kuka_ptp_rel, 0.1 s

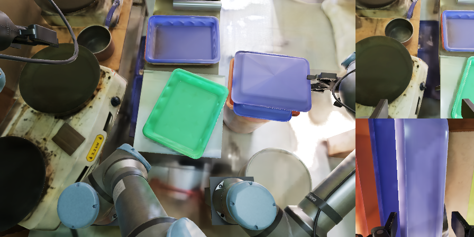R joints -136 -164 -50 -123 149 109, 511 -631 44, 27 94 -19, 4 19 98, 70. L joints -46 -55 -111 -86 73 41, 370 287 529, 44 -2 -90, -1 -100 2, 88. Camera 40 -51 945, 31 2 -95, -1 -100 -2

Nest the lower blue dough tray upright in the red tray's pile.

R: PTP_REL {A1 0.00, A2 0.47, A3 -0.01, A4 -1.04, A5 0.11, A6 -0.39}
R: GRIP(69.8)
